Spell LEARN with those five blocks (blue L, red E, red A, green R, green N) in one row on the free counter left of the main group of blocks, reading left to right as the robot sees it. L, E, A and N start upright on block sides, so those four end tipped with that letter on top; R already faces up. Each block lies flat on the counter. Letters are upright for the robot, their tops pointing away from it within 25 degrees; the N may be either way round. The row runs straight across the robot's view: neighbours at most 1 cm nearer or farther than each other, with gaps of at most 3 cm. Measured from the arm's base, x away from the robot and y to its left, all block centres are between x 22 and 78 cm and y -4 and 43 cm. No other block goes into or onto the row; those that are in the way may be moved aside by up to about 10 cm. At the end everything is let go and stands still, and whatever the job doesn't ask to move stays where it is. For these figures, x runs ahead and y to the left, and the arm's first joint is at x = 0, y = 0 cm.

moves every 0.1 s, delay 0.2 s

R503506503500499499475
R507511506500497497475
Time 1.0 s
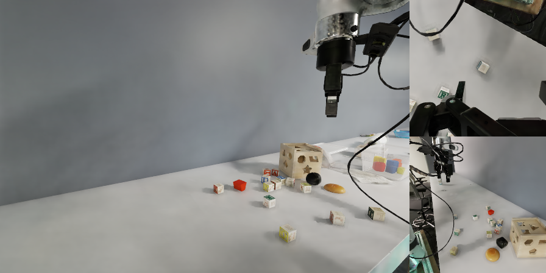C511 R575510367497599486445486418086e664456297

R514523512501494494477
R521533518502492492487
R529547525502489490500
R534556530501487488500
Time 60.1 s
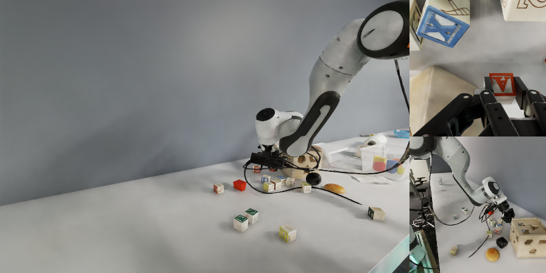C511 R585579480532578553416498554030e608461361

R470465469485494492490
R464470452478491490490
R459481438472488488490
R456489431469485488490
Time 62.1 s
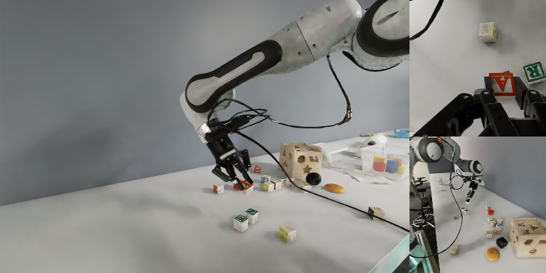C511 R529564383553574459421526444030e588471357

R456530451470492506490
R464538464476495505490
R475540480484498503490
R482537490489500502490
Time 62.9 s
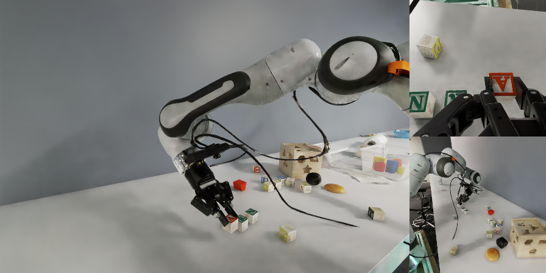C511 R519578367556562444427504432030e577486363

R497521507497502503490
R499522507497502502490
R498520505498501502490
R497517502498501502490
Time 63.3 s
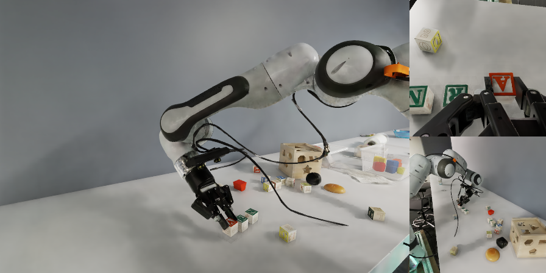C511 R519581369555561443427503432030e577487364

R495514500
R495513499
R495512500
R495512500
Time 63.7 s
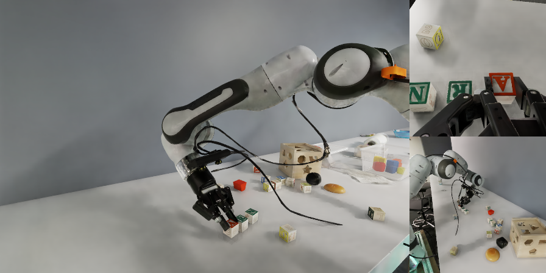C511 R520582369555561443426502432030e577488364

R496511499
R496508498
R496504497
R496501498
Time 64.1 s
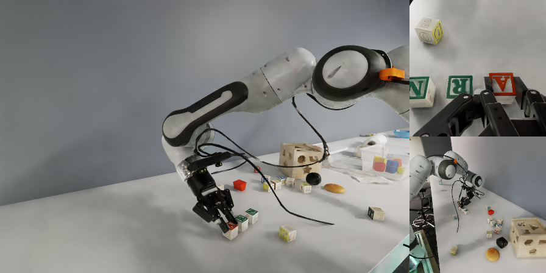C511 R519585370554561442426501432030e576488365

R496501498
R497501498
R497501499
R498501500
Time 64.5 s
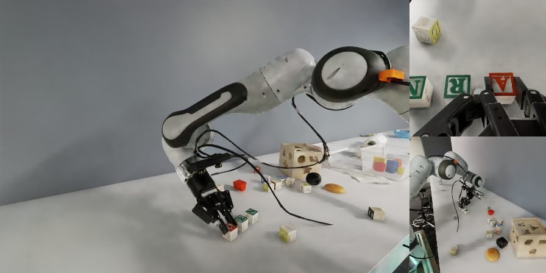C511 R519585369553561442426500433030e576489364

hold
hold
hold
R499501501500500500514
R499501501500500500512
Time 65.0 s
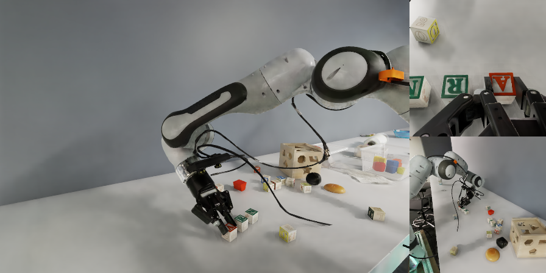C511 R518585369553561442426500433030e576489364

R500501501500500500512
R500500500500500500506
R501497500
R501495501
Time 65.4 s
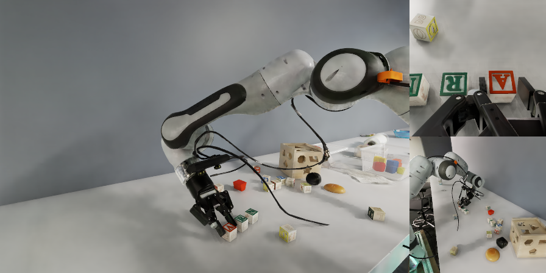C511 R518586369553561441426500433042e575490364

R501491501
R502489500
R503486499
R504483498
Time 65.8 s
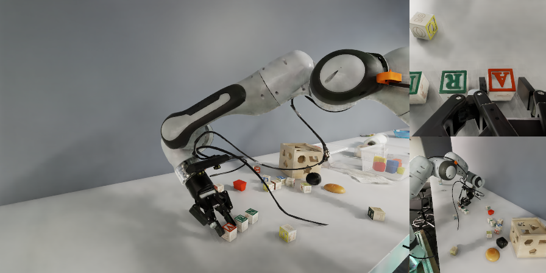C511 R517586370552562442426500433042e575490364

R505480498
R505479497
R505479497
R506479497
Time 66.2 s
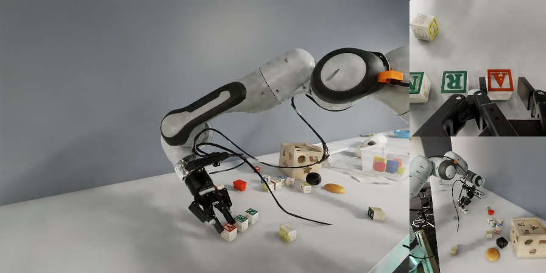C511 R517583370552562442426500433042e576489364

R506479497
R506479496
R506473498501500497500
R505467499502501497500
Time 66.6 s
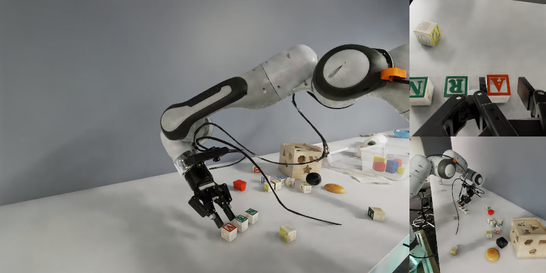C511 R517579370552562442426499433042e576487364

R503464510512506492500
R502463520522510487500
R501469534534516482500
R501477545543519479500
